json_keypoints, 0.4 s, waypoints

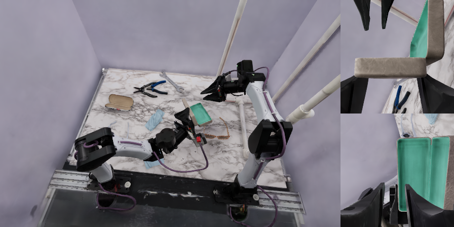R 378 -116 278, 16 86 -48, -28 -43 -86, 29. L 281 -56 237, 77 -64 8, -27 -43 -86, 66. Camera -158 10 923, 54 3 -84, 9 -100 2
{"right": {"points": [358.6, -219.2, 335.8, 385.2, -105.2, 299.5, 371.4, -126.2, 257.0]}, "left": {"points": [189.4, 20.0, 227.2, 269.9, -74.9, 199.1, 292.9, -38.0, 273.9]}}

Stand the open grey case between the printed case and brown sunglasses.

{"right": {"points": [353.9, -206.3, 336.8, 385.0, -93.3, 301.3, 372.3, -113.4, 259.2]}, "left": {"points": [189.4, 20.7, 229.2, 276.1, -65.0, 220.1, 288.1, -44.5, 259.9]}}
